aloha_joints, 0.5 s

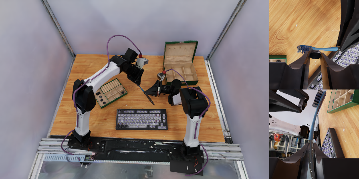R joints 14 122 51 76 -73 78, 333 -41 122, 5 100 2, 27 1 -96, 9. L joints -31 116 109 -53 21 2, 379 15 159, 21 -54 -82, -65 -70 29, 19. Camera -146 -47 954, 50 9 -86, 13 -99 -3
[-0.542, 2.027, 1.907, -0.931, 0.359, 0.036, 0.22, 0.251, 2.132, 0.887, 1.318, -1.266, 1.363, 0.10]

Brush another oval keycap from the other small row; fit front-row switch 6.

[-0.534, 2.044, 1.898, -0.929, 0.365, 0.039, 0.00, 0.251, 2.132, 0.887, 1.315, -1.266, 1.363, 0.00]
